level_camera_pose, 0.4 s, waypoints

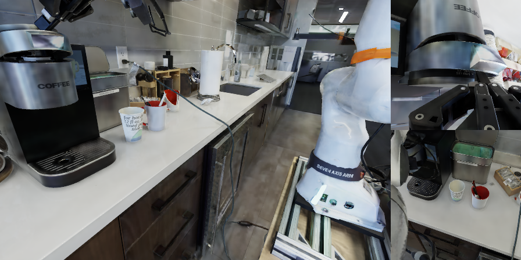R -283 -21 404, -75 65 -12, 7 -10 -99, 0. Camera 342, 2 41 91, 100 -6 0
R429495351425565488507490401000

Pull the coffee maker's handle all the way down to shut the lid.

R433499350427567490507493401000
